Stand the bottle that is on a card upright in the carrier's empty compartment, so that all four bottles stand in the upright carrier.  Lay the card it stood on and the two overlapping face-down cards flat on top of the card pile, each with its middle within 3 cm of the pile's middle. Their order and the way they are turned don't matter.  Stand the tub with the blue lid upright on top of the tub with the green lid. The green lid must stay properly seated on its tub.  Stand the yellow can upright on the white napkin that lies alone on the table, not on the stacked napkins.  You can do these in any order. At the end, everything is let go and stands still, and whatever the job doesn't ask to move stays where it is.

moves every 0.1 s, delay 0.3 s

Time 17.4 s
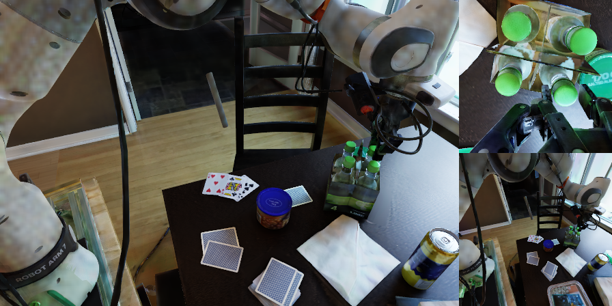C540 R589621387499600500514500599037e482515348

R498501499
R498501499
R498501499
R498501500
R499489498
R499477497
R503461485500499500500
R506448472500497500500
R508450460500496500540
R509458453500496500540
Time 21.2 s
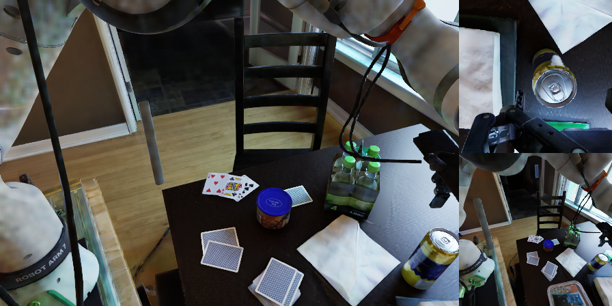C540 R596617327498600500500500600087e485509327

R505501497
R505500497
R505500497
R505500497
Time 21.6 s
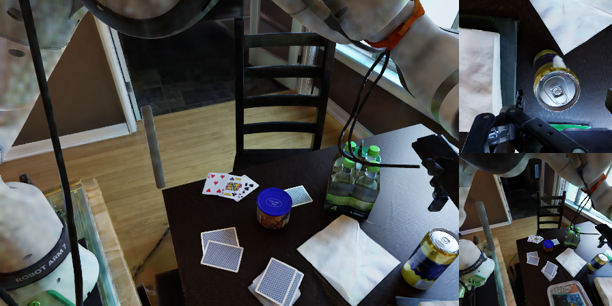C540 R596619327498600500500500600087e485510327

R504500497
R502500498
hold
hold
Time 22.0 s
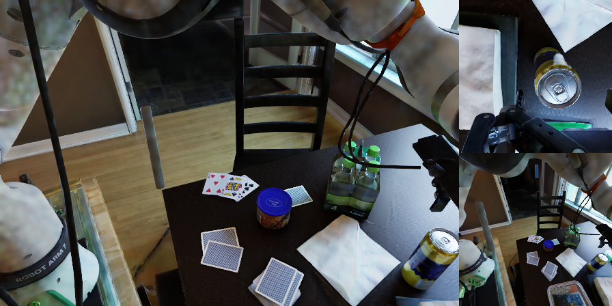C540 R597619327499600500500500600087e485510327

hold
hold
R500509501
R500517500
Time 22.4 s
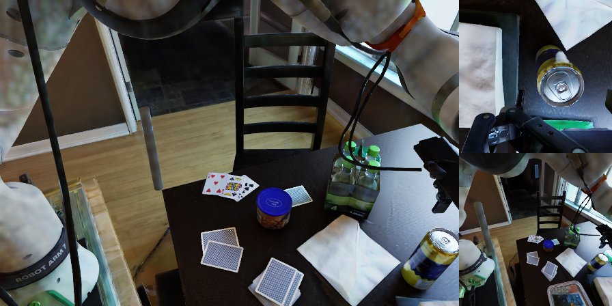C540 R598619326500600500500500600087e486510327

R500524500
R501525500
R501523501
R502516501
R502511501
R502509501
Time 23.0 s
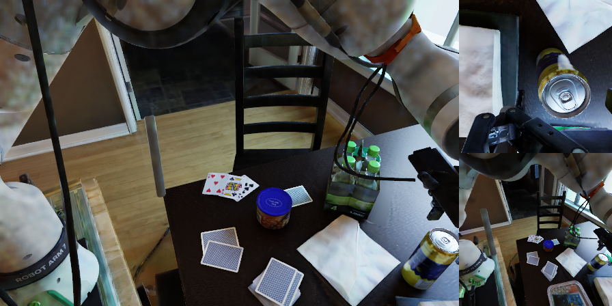C540 R597625326500600500500500600087e487512327

R502508501
R502508501
R502508501
R502508501
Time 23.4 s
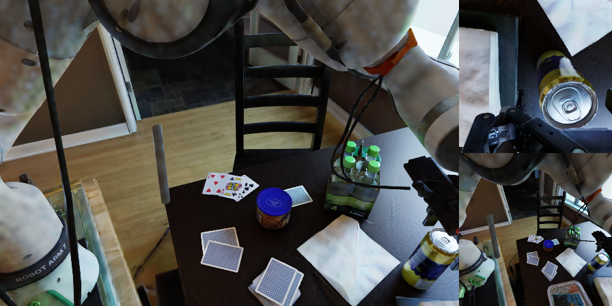C540 R597629326500600500500500600087e488514327

R503507501
R503505501
R503503501
R503501501
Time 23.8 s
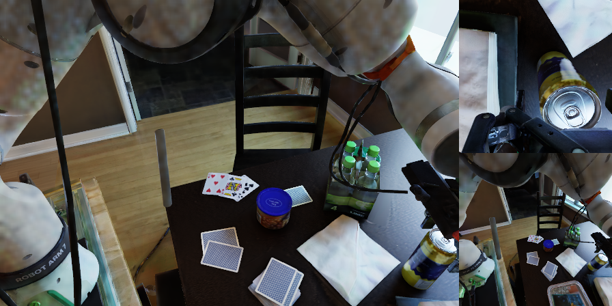C540 R597631326500600500500500600087e488515327

R503500501
R503500501
R503500501500500500460
R503500501500500500460
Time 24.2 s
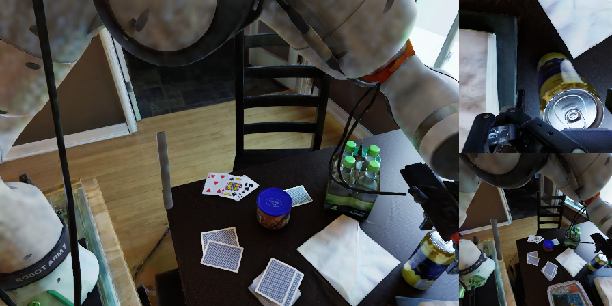C540 R597632326500600500500500600087e489515327

R503500501500500500460
R502501500500500500470
R500501500500500501480
R500501500500500501486
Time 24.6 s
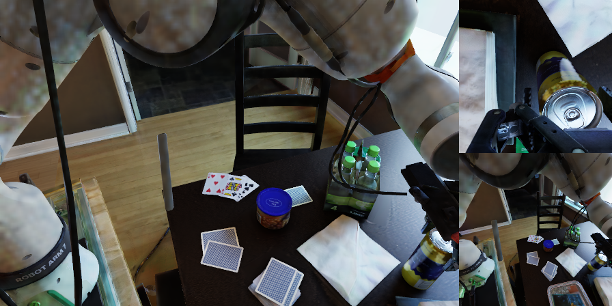C540 R598632326500600500500500600064e489516327

R499501500500500501486
R499501500500500501486
hold
hold
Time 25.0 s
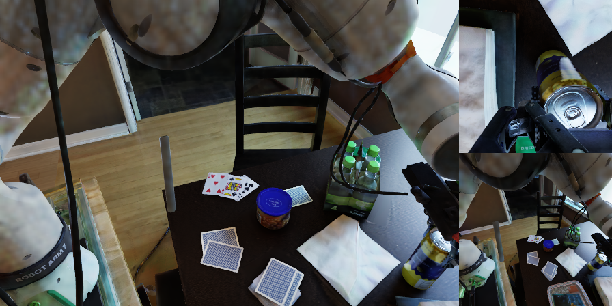C540 R598632326500600500500500600058e489516327

hold
hold
hold
hold
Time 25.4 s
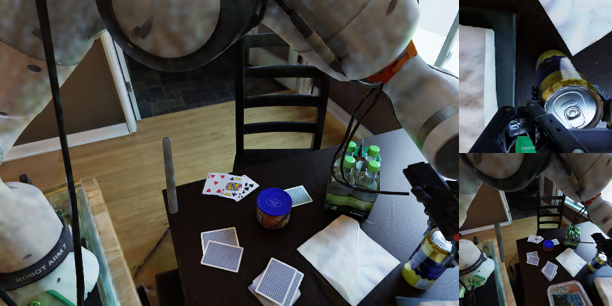C540 R598632326500600500500500600058e489516327

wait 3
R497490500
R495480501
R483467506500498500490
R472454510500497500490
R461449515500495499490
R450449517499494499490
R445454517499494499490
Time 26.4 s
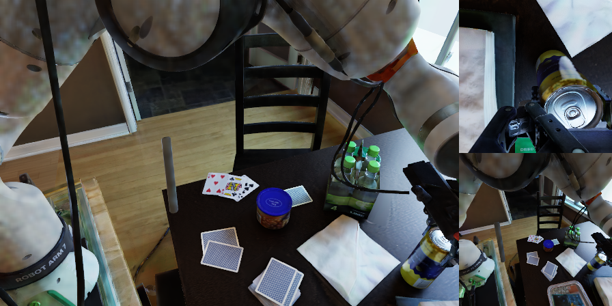C540 R597630327499600501499499600058e487514327

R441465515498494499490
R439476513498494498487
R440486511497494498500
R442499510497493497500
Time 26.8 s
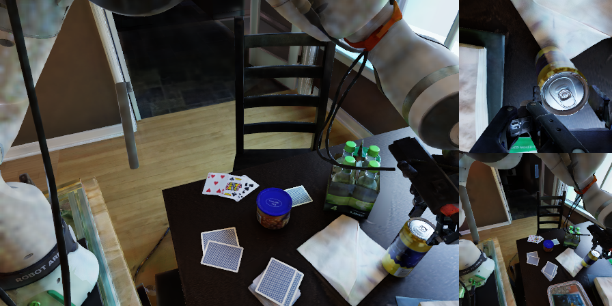C540 R588621333498600502495498600051e482505328

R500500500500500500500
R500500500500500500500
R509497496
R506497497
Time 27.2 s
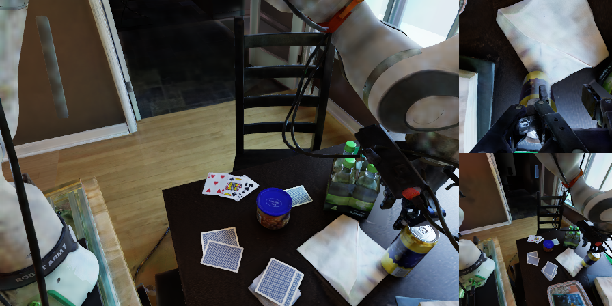C540 R576620338497600502490498600043e474496329

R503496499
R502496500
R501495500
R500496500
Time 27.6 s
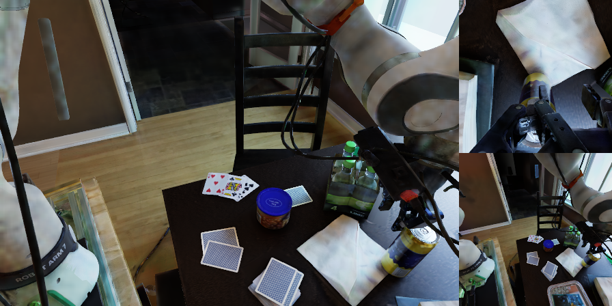C540 R576620337497600502491498600043e474496329

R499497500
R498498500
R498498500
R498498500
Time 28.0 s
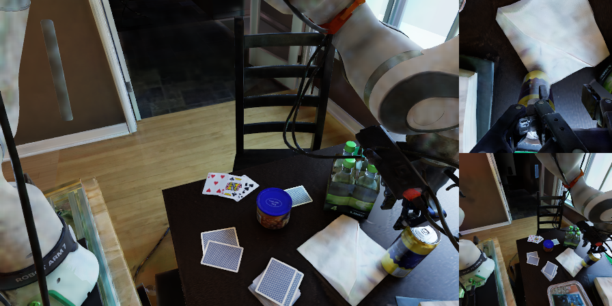C540 R577620337497600502490498600043e474496329

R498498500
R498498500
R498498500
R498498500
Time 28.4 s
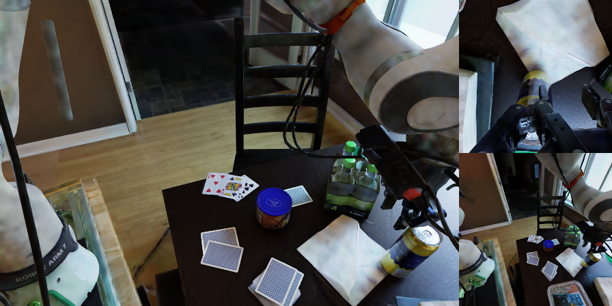C540 R577620337497600502490498600043e474496329

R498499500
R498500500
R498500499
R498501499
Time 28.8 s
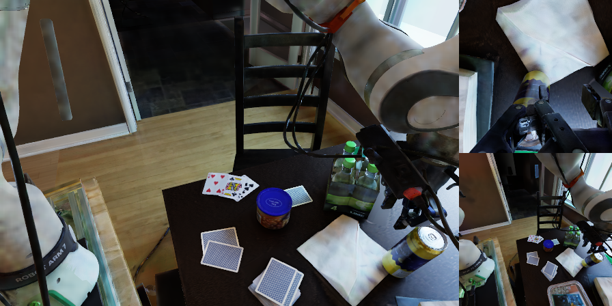C540 R577619337497600502490498600043e474496329

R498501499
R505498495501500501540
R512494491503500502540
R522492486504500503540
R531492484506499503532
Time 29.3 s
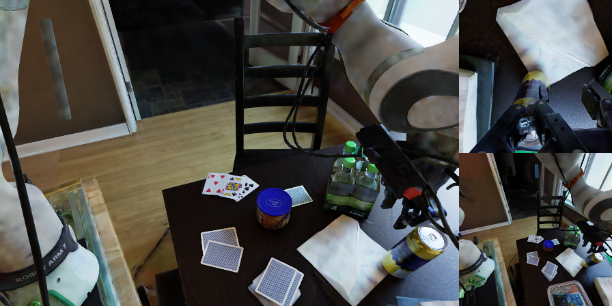C540 R577619337497600502491498600045e474496329

R531497488505499502522
R532504491505499502513
R530510494504498503500
R530512495504498503500
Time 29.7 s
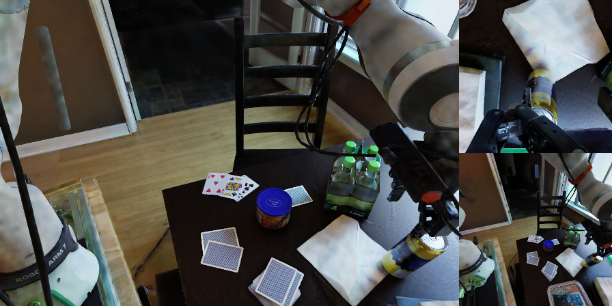C540 R579615333494600506492494600079e475497327

R529511495504498502500
R525510497503498501500
R522510498502498501500
R520509498
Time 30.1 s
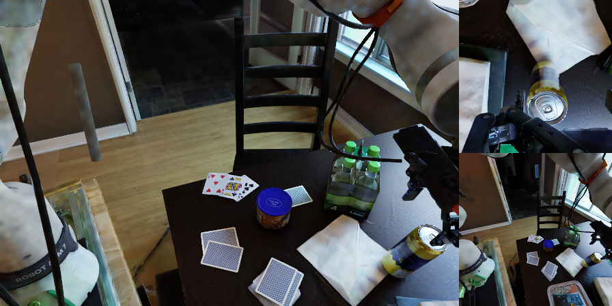C540 R584614330491599509493490599087e479501325

R520509498502498501500
R520509497503498501500
R520510497503499501500
R518510497
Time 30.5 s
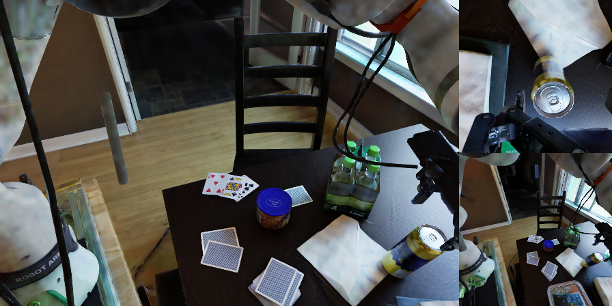C540 R588615328490599511493488599087e483505323

R516509499
R513508501
R512508502
R511507502
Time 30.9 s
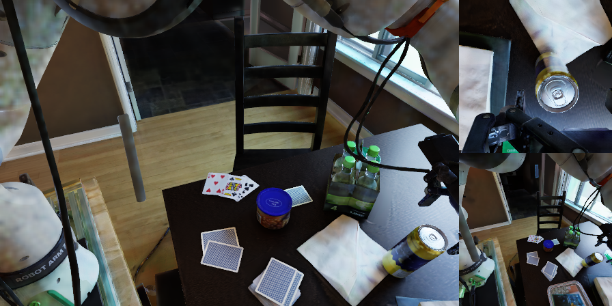C540 R590616327489599513493486599087e485508322

R510507501
R509507501
R508505500
R505502500
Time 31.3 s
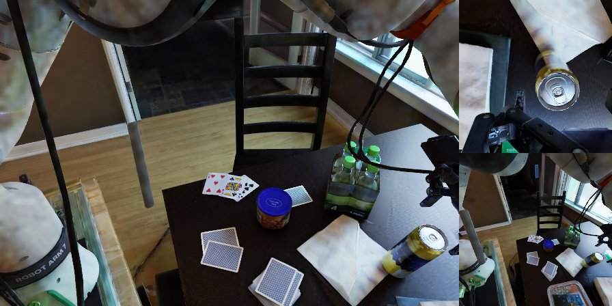C540 R591616327489598513493486599087e485509322

R503499500
R501497500
R499497501
R498498500
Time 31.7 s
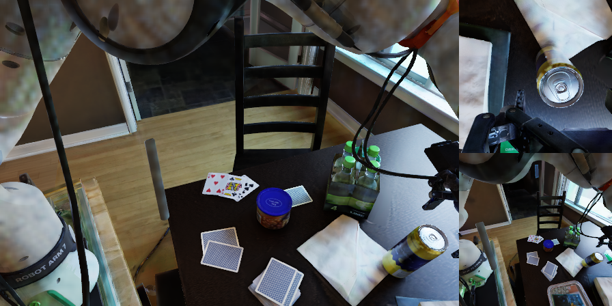C540 R593618327489598513492486599087e487512322

R497499500
R497499500
R497499500
R497499500
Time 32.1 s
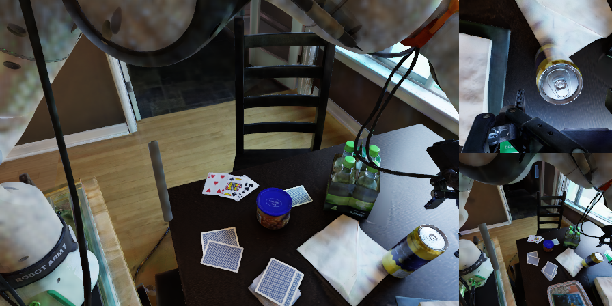C540 R593618327489598514492485599087e487512322

R497499500
R497499500
R496508501
R496517502
R496524503
R498527503501501499500
R501527503
R503522502
R504518501
R505515501
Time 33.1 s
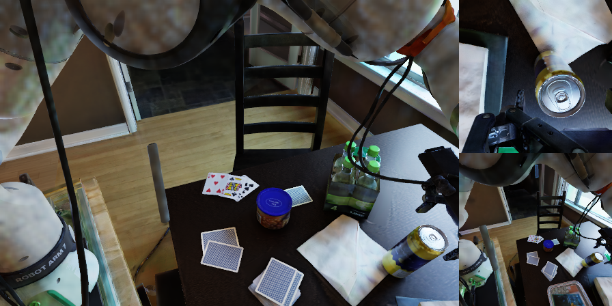C540 R591624328487598515493484598087e488513322

R505515501
R505514501
R504515501
R504514501
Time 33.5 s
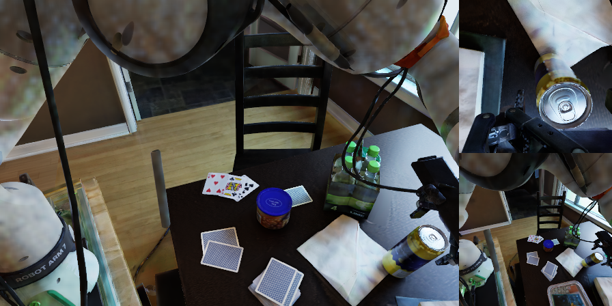C540 R590627329487598515493484598087e489514322

R505512501
R505510500
R505508500
R505507500
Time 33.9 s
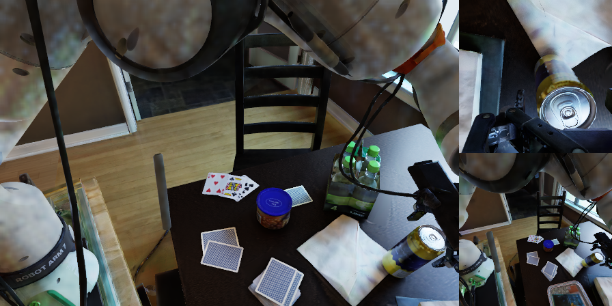C540 R590629329487598515493484598087e489515322

R505506500
R505506500
R504506500499499498460
R503504500500500499460
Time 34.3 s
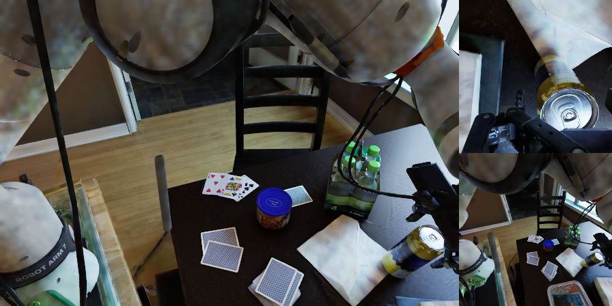C540 R590630329487598515493484598087e489516322

R502502500500500499460
R501500500500500500470
R501499500500500500480
R500499500500500500485
